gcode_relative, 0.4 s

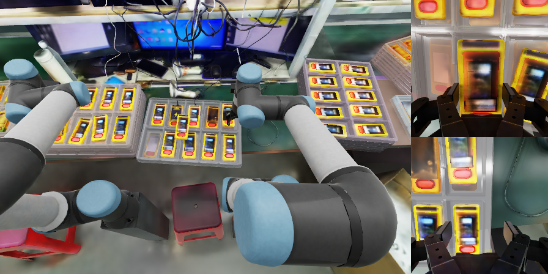R 315 -187 142, 0 0 -100, -9 -100 0, 68. L 335 573 168, 0 22 -97, 1 -97 -22, 55. Camera -171 -40 925, 48 -1 -88, -3 -100 0

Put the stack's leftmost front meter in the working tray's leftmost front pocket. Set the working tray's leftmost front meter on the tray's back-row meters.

T1 G91 G1 X0.0 Y0.0 Z0.0 A0.0 B0.0 C0.0 S68.0
T2 G91 G1 X-11.6 Y-108.7 Z0.5 A-0.9 B0.0 C-1.4 S44.0
